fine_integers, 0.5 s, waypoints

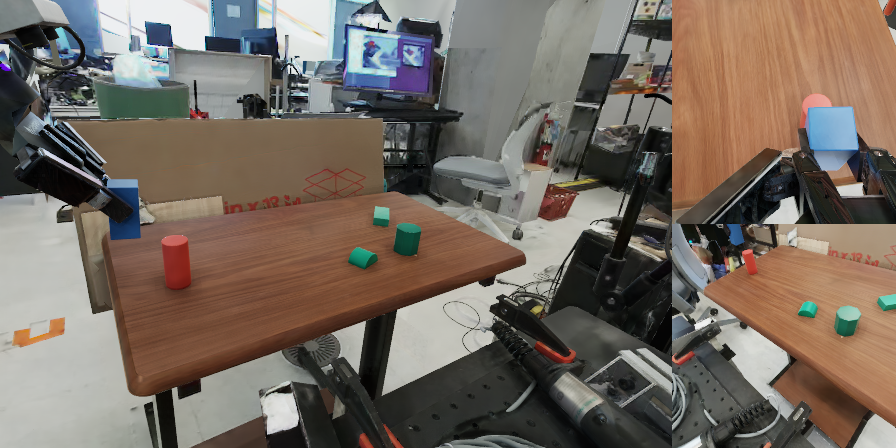R 564 308 111, -4 -66 -75, -100 8 -1, 29. Camera 115 314 275, 77 -49 -40, -51 -86 8
56388,30774,11115,17153,-18719,6648,2913

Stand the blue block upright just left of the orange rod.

56074,31423,5115,17411,-17932,6999,0
